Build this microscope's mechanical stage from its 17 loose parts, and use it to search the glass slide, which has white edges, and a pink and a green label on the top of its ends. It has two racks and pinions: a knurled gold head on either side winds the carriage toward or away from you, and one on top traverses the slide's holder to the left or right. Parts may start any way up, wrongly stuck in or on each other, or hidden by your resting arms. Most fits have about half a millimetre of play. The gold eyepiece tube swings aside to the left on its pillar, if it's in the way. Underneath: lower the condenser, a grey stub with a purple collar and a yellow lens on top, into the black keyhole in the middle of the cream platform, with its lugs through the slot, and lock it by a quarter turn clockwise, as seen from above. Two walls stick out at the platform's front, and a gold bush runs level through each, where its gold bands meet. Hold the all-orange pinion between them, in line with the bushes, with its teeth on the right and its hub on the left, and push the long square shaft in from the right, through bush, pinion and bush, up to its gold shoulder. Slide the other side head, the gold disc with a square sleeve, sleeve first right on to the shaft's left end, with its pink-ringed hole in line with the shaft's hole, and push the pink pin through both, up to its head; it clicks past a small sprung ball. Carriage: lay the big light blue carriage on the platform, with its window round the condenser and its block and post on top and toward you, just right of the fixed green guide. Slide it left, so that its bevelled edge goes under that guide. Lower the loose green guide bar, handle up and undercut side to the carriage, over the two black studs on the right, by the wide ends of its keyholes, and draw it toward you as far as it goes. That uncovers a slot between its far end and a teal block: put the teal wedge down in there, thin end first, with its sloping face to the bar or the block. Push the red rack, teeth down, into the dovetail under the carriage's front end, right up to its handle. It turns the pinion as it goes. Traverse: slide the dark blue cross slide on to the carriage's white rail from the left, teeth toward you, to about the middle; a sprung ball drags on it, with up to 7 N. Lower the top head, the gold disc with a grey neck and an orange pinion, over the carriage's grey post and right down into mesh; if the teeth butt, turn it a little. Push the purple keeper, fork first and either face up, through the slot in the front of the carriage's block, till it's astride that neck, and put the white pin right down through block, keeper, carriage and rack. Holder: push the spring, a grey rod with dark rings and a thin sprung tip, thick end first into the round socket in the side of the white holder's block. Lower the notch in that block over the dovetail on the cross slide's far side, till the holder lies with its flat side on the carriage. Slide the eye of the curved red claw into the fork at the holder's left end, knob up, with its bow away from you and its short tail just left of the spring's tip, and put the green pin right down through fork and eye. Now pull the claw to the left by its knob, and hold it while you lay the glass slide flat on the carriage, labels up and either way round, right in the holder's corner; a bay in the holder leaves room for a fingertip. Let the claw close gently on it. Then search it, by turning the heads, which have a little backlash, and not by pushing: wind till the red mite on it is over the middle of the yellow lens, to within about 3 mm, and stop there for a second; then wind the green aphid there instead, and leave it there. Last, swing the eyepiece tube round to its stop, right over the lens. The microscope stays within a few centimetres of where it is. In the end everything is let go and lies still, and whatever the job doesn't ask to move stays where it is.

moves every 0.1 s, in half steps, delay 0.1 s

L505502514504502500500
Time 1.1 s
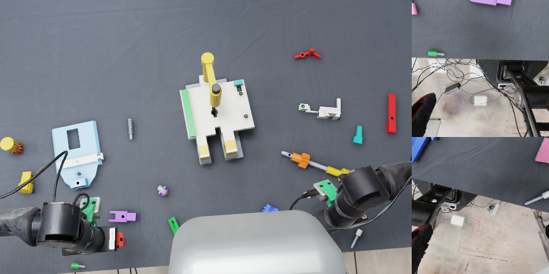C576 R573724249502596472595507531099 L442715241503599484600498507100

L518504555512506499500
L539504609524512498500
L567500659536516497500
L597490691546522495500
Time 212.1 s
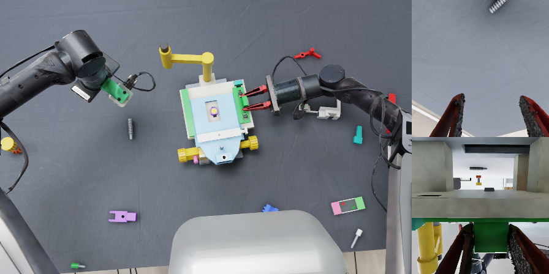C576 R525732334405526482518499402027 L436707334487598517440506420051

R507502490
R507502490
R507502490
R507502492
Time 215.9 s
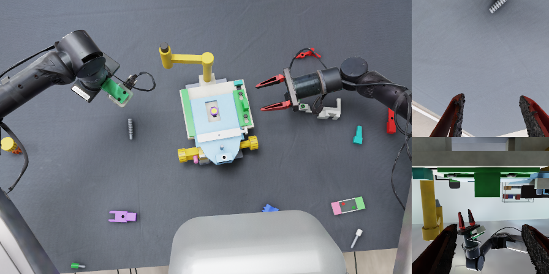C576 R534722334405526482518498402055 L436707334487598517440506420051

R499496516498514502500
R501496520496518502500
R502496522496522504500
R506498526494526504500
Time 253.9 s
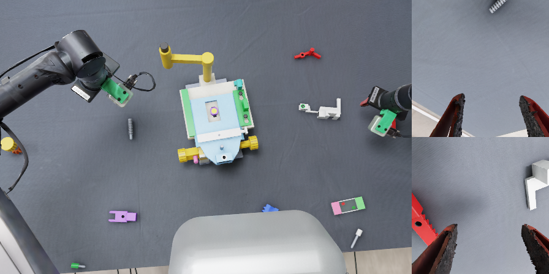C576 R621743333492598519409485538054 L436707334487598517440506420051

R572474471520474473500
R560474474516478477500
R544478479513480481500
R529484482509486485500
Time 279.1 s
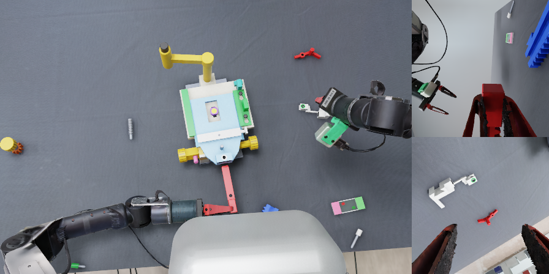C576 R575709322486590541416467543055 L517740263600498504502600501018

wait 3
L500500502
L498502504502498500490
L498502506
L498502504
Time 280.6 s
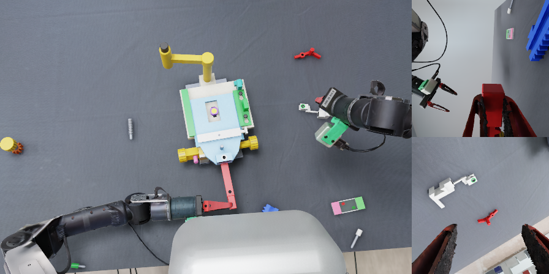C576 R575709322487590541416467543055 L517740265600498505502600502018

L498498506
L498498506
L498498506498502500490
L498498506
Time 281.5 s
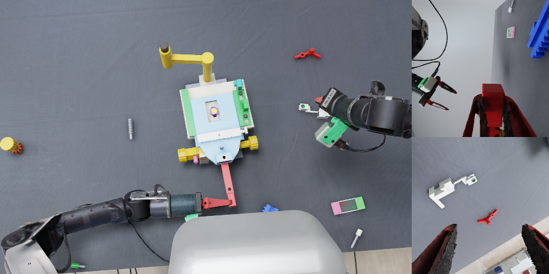C576 R575709322487590541416467543055 L517740266600498504502600501018

L497500518
L499500516
L499500516
L497498518
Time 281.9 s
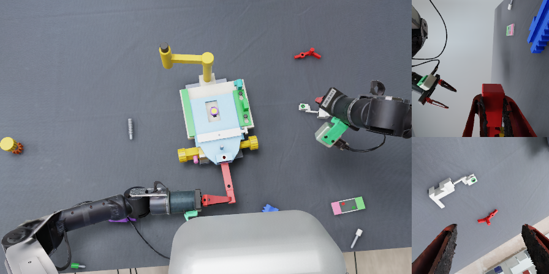C576 R575709322487590541416467543055 L516740269600498504502600501018

L497498518
L497498518
L497498516
L499498516
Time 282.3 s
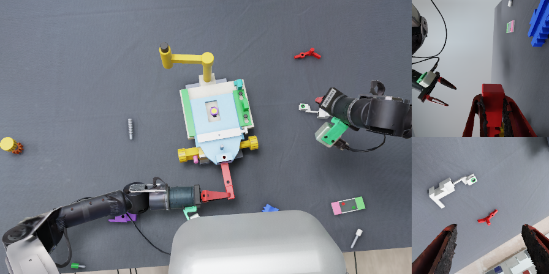C576 R575709322487590541416467543055 L516740272600498504501600501018

L499498514
L499498514
L497498512
L497498512
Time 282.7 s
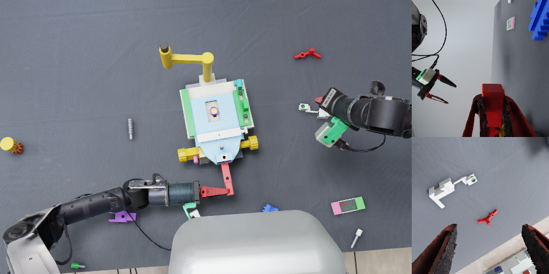C576 R575709322487590541416467543055 L515740274600499504501600502018

L499498510
L499498510
L499498508
L499498508
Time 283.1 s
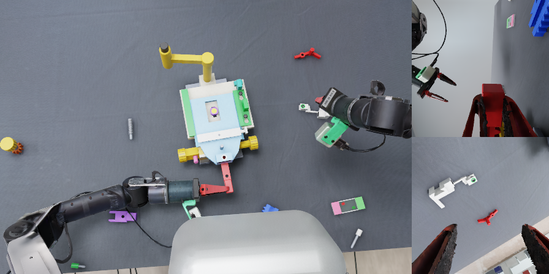C576 R575709322487590541416467543055 L515740275600499504501600502018

L499498508
L500498506
L500498506
L499498508
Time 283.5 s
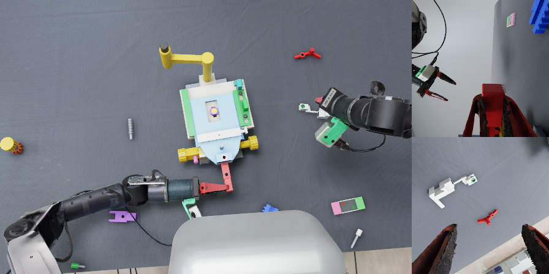C576 R575709322487590541416467543055 L515740276600499504501600502018

L499498508
L499498508
L499498508
L499498508
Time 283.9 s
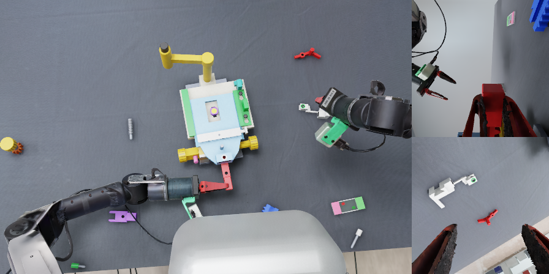C576 R575709322487590541416467543055 L515740277600498504502600502018

L499498508
L497498508
L500500506
L500498506
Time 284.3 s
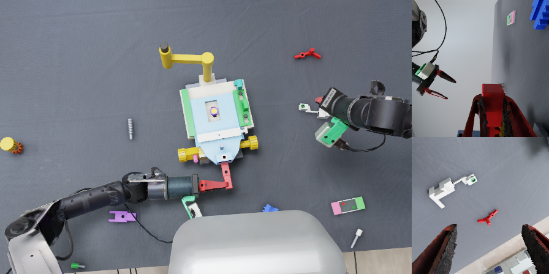C576 R575709322487590541416467543055 L515740278600498504502600502018

L500498506
L500500504
L500498504
hold
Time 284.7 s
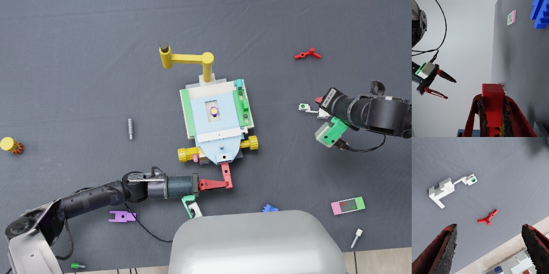C576 R575709322487590541416467543055 L515740278600498504502600501018

hold
hold
hold
L497500508
L497500514
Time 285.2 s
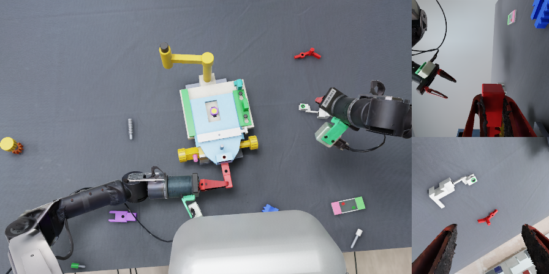C576 R575709322487590541416467543055 L514740279600498504502600501018

L497502516
L499502510
L499502508
L499500508
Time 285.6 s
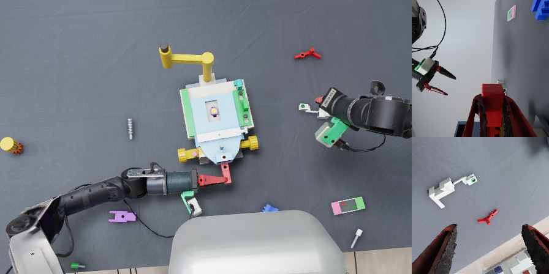C576 R575709322487590541416467543055 L514740281600498504501600502018

L499500508
L499500508
L499500508
L500500506
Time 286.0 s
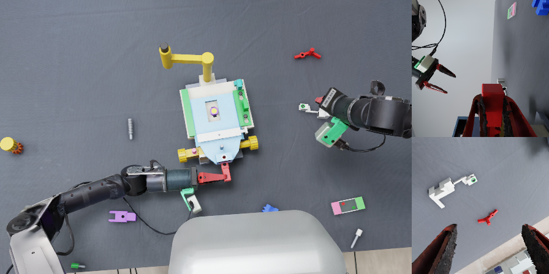C576 R575709322487590541416467543055 L514740283600499504501600501018

L500500504
L500500504
L500500504
L500500504
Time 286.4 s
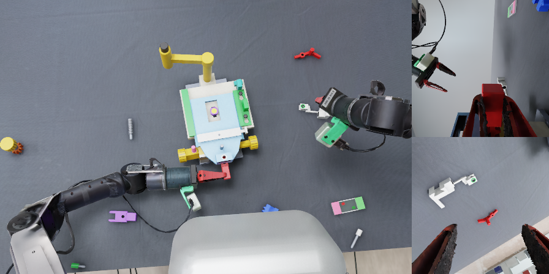C576 R575709322487590541416467543055 L513740284600499504501600501018

L500500502
L502500504
L500500504
L500500504
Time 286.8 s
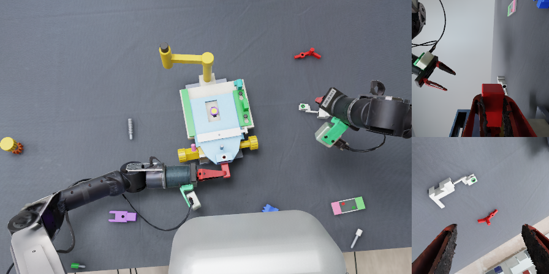C576 R575709322487590541416467543055 L513740285600499504501600501018

hold
L502500502
L500500504
L500500504
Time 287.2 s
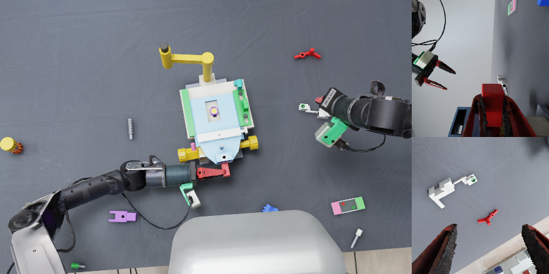C576 R575709322487590541416467543055 L513740286600499504501600501018

hold
hold
hold
hold
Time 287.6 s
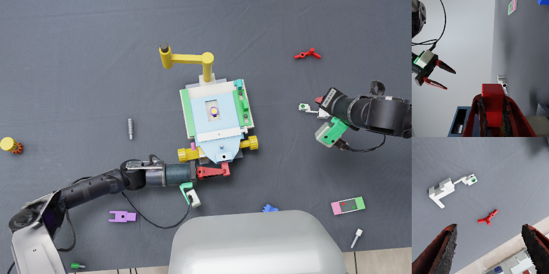C576 R575709322487590541416467543055 L513740287600498504502600501018

hold
L500500500500500500514
L500500500500500500508
hold
hold
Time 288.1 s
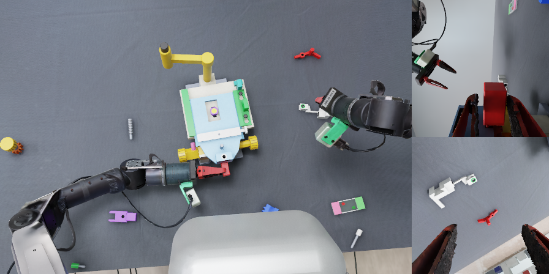C576 R575709322487590541416467543055 L513740287600498504502600501028

hold
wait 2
L494502500
L488502499
L486502499
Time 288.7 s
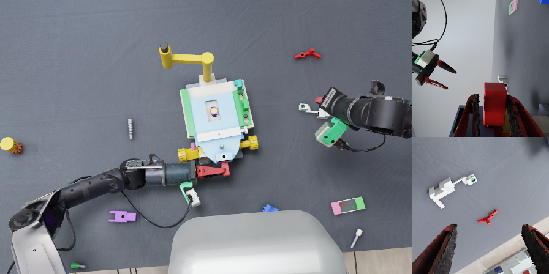C576 R575709322487590541416467543055 L513739287600498503502600501027

L484502499
L484502499
L484502499
L486500499
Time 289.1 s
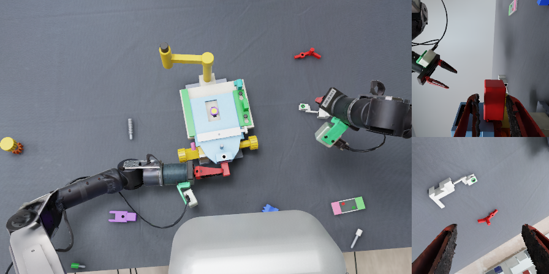C576 R575709322487590541416467543055 L511740287600498503502600501027

L488500499
L490500499
L490500499
L490500499
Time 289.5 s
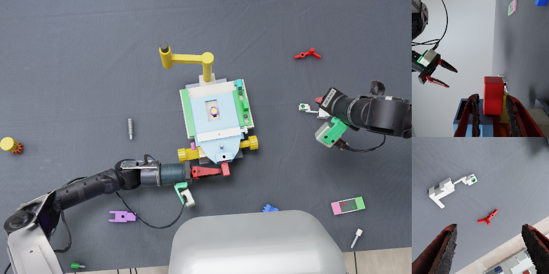C576 R575709322487590541416467543055 L510740286600498503502600501027

L490500499
L490500499
L492500499
L492500499
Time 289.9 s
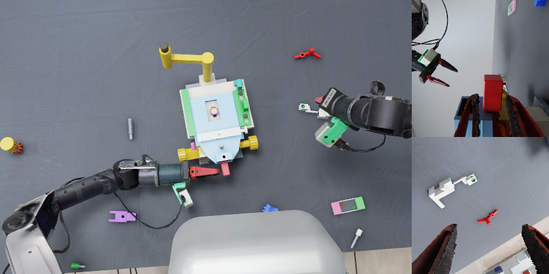C576 R575709322487590541416467543055 L508740286600498503502600501027

L492500499
L490500497
L490500499
L490500499
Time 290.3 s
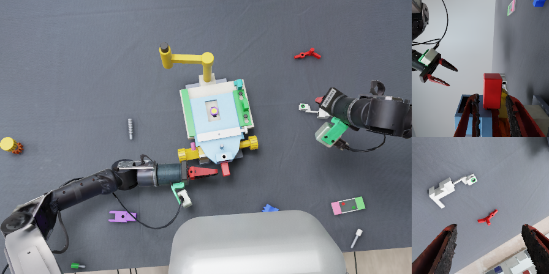C576 R575709322487590541416467543055 L507740286600498504502600501027

L492498499
L492500499
L494500498
L496500498
